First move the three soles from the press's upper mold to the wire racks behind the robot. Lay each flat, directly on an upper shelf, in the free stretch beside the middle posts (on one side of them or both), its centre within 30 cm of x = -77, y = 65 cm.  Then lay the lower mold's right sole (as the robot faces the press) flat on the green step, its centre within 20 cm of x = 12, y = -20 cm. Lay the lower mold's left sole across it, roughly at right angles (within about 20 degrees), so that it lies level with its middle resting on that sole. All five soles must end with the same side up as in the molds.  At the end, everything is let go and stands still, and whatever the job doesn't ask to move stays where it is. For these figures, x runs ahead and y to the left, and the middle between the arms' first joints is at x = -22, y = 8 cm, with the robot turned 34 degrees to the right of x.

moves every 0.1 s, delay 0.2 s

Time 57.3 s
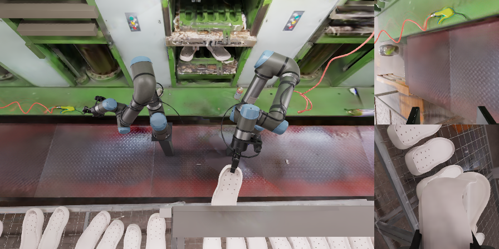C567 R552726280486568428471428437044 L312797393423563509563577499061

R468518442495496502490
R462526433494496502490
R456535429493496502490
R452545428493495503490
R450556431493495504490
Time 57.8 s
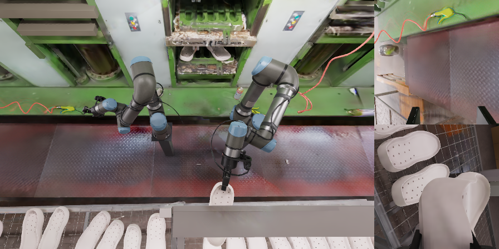C567 R537735255488561422476422442044 L312797393423563509563577499061

R451566436493495505490
R453574444493495505490
R457578453493495505490
R462580463493495504490
R469578472494496504490
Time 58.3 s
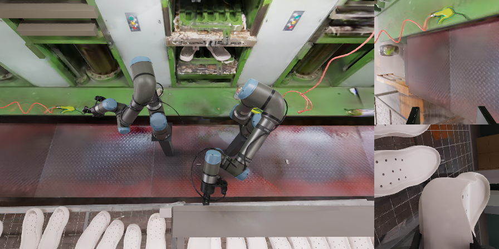C567 R515764227491551415487415450044 L312797393423563509563577499061

R475573481495496504490
R482562488496497504490
R487548494496498503490
R493529497498499502490
R496513499
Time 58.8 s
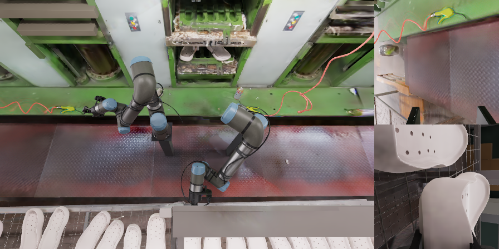C567 R504795219492544411495410456044 L312797393423563509563577499061

R499502500
hold
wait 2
R499508501
R498520502499499499490
R498526503
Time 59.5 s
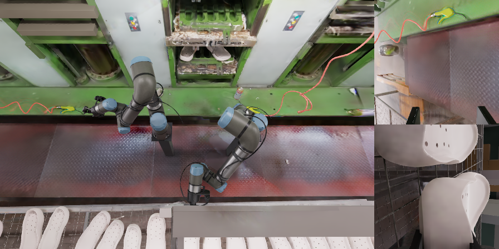C567 R503798219492543410496410457044 L312797393423563509563577499061

R499517502
R500505500
hold
hold
hold
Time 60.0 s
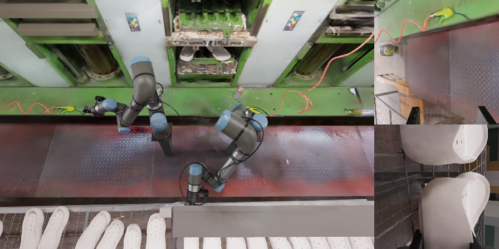C567 R502804219494543410496410458044 L312797393423563509563577499061

hold
R500500500500500500518
R500500500500500500518
R500500500500500500518
R500500500500500500514
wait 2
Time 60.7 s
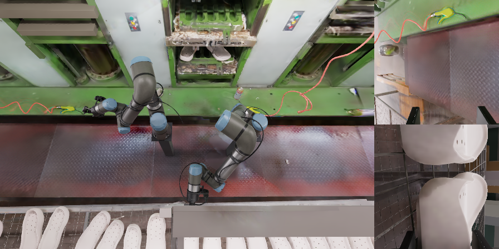C567 R502804219493543410496410458062 L312797393423563509563577499061

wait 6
R500498506
R501495511
R501492515
R501490515
R500492514
R502489511
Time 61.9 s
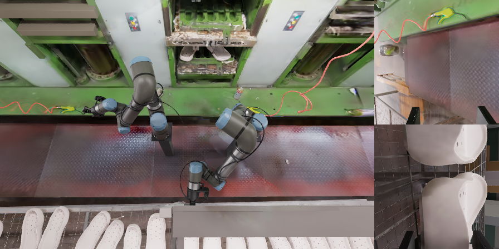C567 R503803224494543410495410457062 L312797393423563509563577499061

R503486507
R505483506
R505483505
R505483506
R505483505
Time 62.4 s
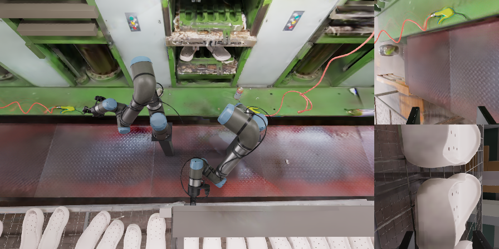C567 R504798227494543410495410457062 L312797393423563509563577499061

R505484505
R504487504
R504487504
R505486505
R506483505
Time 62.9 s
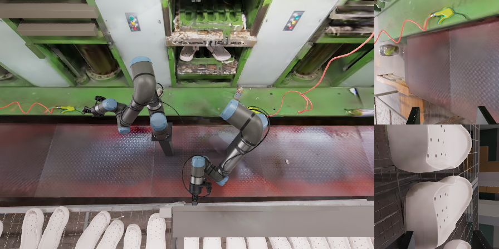C567 R506792229494543410495410458062 L312797393423563509563577499061

R506483505
R505483505
R505484505
R505484505
R504487504
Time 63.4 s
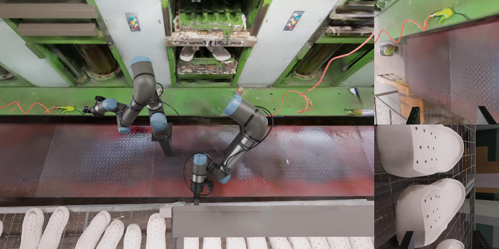C567 R509785232494543410496410458062 L312797393423563509563577499061

R502492503
R501497501
hold
hold
hold
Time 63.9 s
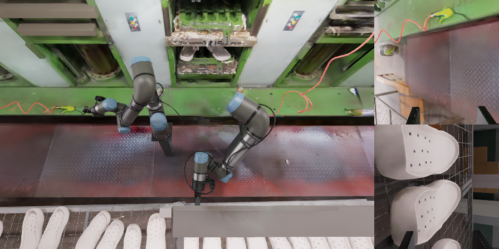C567 R510782233494543410496410458062 L312797393423563509563577499061

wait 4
R495499508499501500500
R483497529499506500500
R467493563499512499500
R455490597499518498500
R452489626498522497500
R458489646497526497500
R476493599498518498500
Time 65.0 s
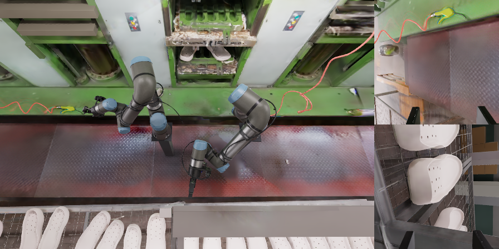C567 R497779263477541412486409461062 L312797393423563509563577499061

R486494606497519499500
R496495621497522498500
R497496609497520499500
R509497601497520499500
R520500606497522499500
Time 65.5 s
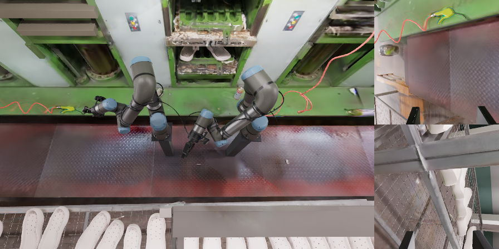C567 R491776319449539423471408473062 L312797393423563509563577499061

R535501639496529498500
R542502616496525499500
R542504591497521499500
R537503565497516499500
R524502539498510500500
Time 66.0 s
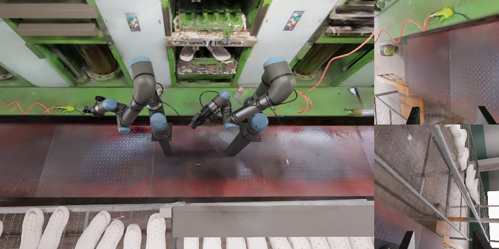C567 R506777366426536443463408489062 L312797393423563509563577499061

R511501517499505500500
R502500504
hold
hold
hold
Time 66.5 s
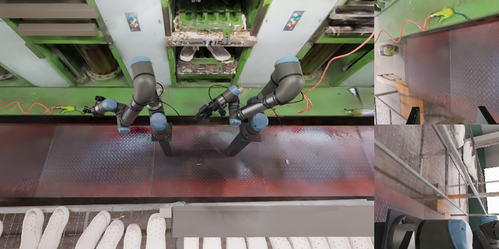C567 R512777375421536450462408494062 L312797393423563509563577499061

hold
R498501505500501500500
R492502520501505500500
R486504543501511501500
R480506568502518501500
R480510592503524501500
R485512613504528501500
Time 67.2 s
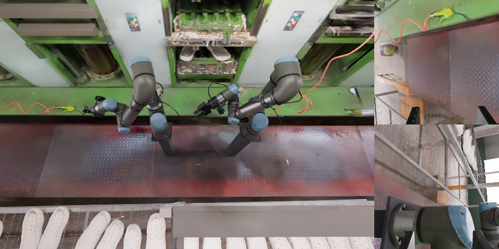C567 R509779388416536459462408498062 L312797393423563509563577499061

R496516632504532501500
R511520647504534500500
R529524656504537500500
R525516602502524500500
R539518603502525500500
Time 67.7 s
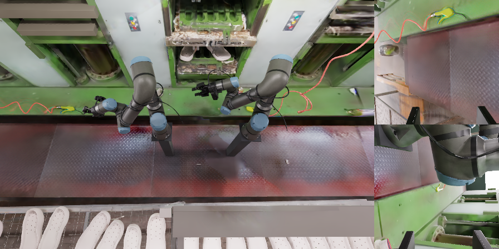C567 R510786447407537507464407511062 L312797393423563509563577499061

R557521612503527499500
R553520601503525499500
R563521592503524499500
R578524593502526499500
R572522583502523499500
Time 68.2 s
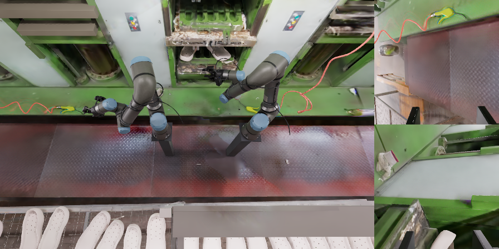C567 R530794488416537540469407520062 L312797393423563509563577499061

R575521568502521499500
R583522563502521499500
R611529578502527498500
R596525557502522498500
R575519539502517498500
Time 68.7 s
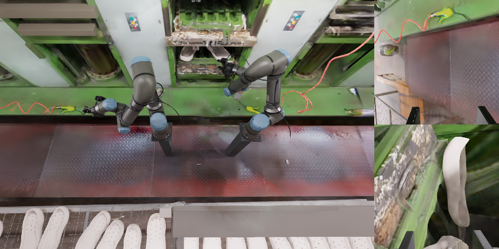C567 R572806526440537571477407528062 L312797393423563509563577499061

R548512522501511499500
R521505509500505500500
R506501502
hold
hold
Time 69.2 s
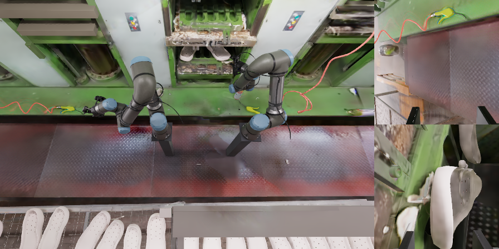C567 R592811535452536580480407530062 L312797393423563509563577499061

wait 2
R497503505500500500484
R494505510500500500484
R493505511500500500484
R493505510
R492506511
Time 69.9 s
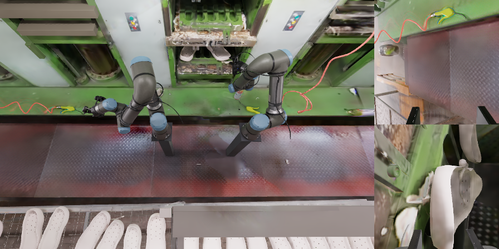C567 R591812538452536580480407530046 L312797393423563509563577499061

R493506510500501500500
R493506511
R493506511
R492505511
R492506510
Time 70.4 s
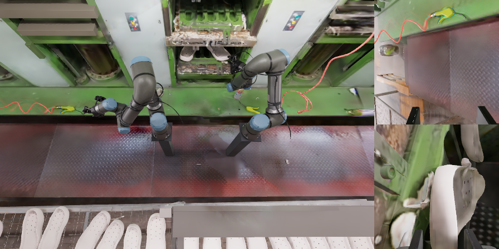C567 R588814543453536581481407530046 L312797393423563509563577499061

R493505510
R493506511
R496503506
R498502502
R499501500500500500460
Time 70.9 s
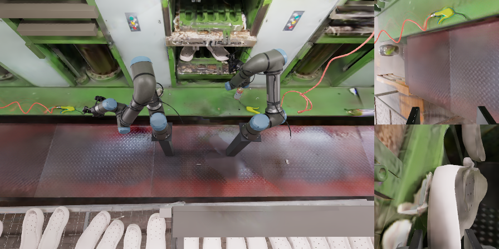C567 R586816547453536581480407530046 L312797393423563509563577499061

R499500500500500500460
R499500500500500500460
R500500500500500500470
R500500500500500500475
R500499500500500500475
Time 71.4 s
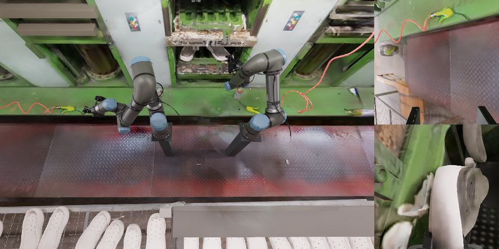C567 R586817547453536581480407530024 L312797393423563509563577499061

R500499500500500500475
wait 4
R500494500
R500488500
R500489500
R500489500
R500488500
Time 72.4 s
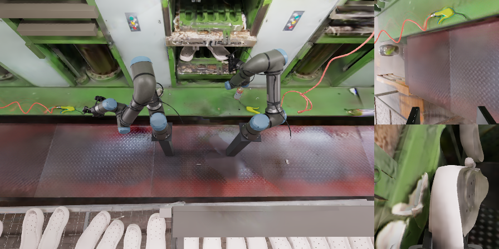C567 R585813547453536581481407530024 L312797393423563509563577499061

R500484500
R500484499
R500485499
R500490500
R500496500
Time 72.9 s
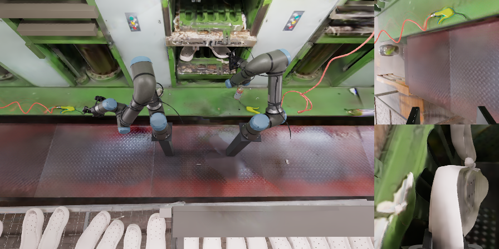C567 R585807547453536581480407530024 L312797393423563509563577499061

hold
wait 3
R495499498
R481494491498499501490
R461486479496498501490
R442479465493497502490
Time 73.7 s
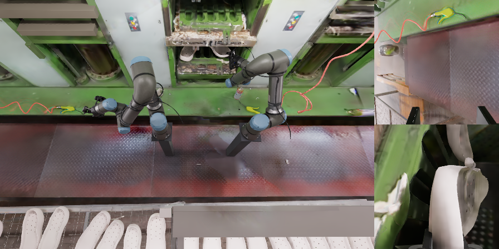C567 R583806546453536580481407531024 L312797393423563509563577499061

R429475450492496502490
R423472436491495502490
R423471423490495502490
R427472411490495501490
R436475403491495501490
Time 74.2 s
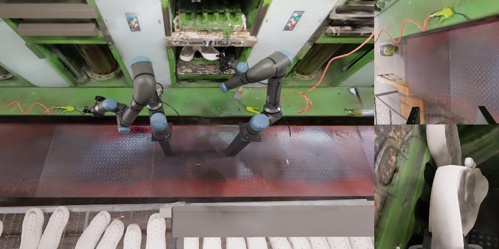C567 R552795524447544572481411541024 L312797393423563509563577499061

R448478399492495500490
R462482401493495499490
R474486405495495499490
R485491414496495499490
R493495425497495500490
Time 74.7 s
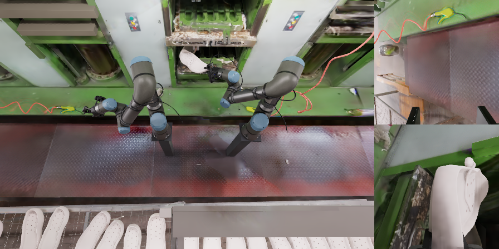C567 R529785480442553562477417550024 L312797393423563509563577499061

R499497439498496500490
R501500452500496500490
R502500466
R502501480
R502500492
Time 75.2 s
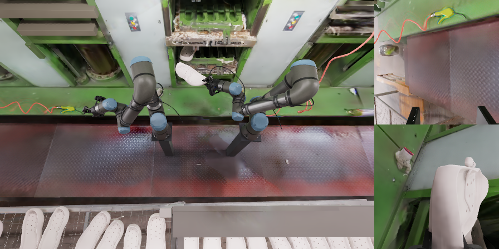C567 R527784453438554556474418551024 L312797393423563509563577499061

R501501498
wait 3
R499503500
R496509500498501499490
R493518499496503498490
R489528498495506496490
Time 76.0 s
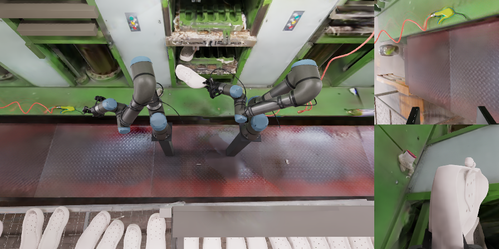C567 R527785451438555556474418551024 L312797393423563509563577499061

R486537497494508495490
R484545496494510494490
R485553495494512493490
R486560494495514493490
R488566493495515492490
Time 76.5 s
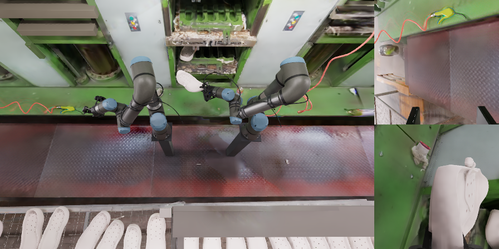C567 R522802450450564558475425562024 L312797393423563509563577499061

R491571492497516493490
R495574492499517492490
R500577492502517493490
R506576492503517493490
R512577493506516494490
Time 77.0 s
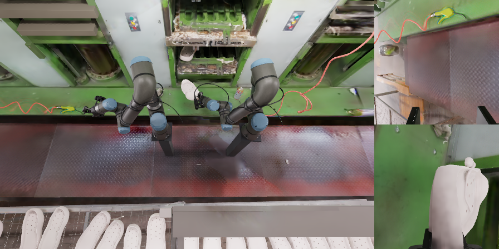C567 R518834446474571565484430570024 L312797393423563509563577499061

R516574494508516495490
R520572496510514496490
R524567498511513497490
R528563500512511498490
R530558502513509499490
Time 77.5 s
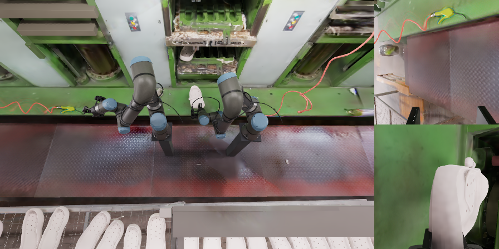C567 R526867444496564577494423564024 L312797393423563509563577499061

R531552503513507500490
R531546504512505501490
R530540505511504501490
R528534506510502501490
R524527507509501501490
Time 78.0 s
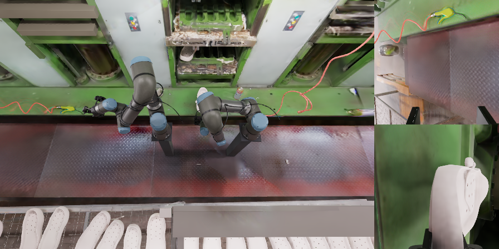C567 R540890445506548588500412548024 L312797393423563509563577499061

R520521506508500501490
R515515504506500501490
R509510502504500501490
R504504501
hold
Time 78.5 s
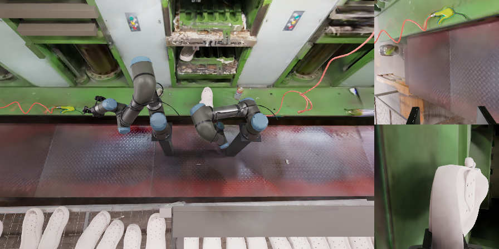C567 R549899447506538592502407538024 L312797393423563509563577499061

hold
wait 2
R500507500
R500520500
R501525499
R501517499
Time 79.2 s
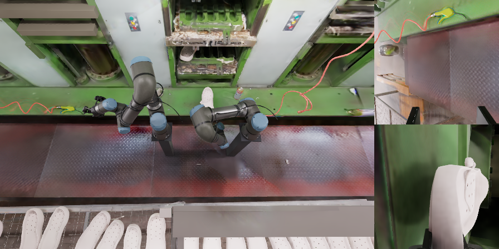C567 R549901447506537593502407537024 L312797393423563509563577499061

R500505499
hold
hold
hold
R500501500499500500521
R500501500499500500521
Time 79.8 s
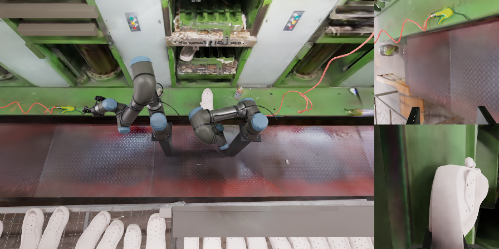C567 R549905447506537593502407537024 L312797393423563509563577499061

R500500500499500500521
R501500501500500500515
hold
hold
hold
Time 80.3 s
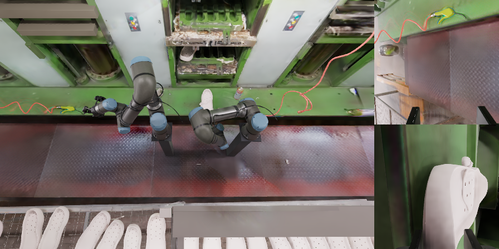C567 R549906447506538592502407538045 L312797393423563509563577499061

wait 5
R500497494
R500495489
R500493484
R499494484
R499494485
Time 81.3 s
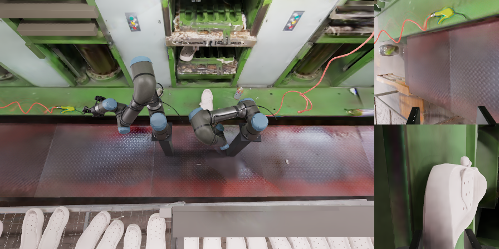C567 R549904444506538592502407538045 L312797393423563509563577499061

R499491490500500500516
R499487494500500500516
R499483496500500500516
R499483495
R500483495
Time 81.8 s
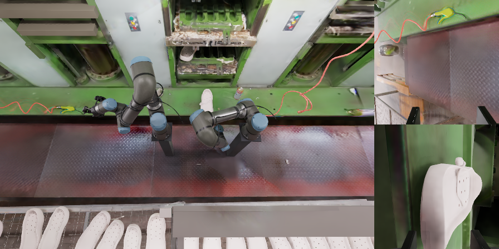C567 R548900440506538592502407538061 L312797393423563509563577499061

R500484495
R500483495
R499484495
R499489497
R500495498
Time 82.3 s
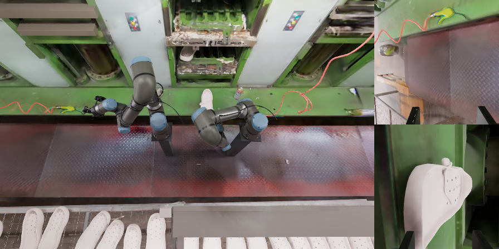C567 R548892438506538592502407538061 L312797393423563509563577499061

hold
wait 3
R489501489498498503500
R465502460493493509500
R439503421487486516500
R428502391482482519500
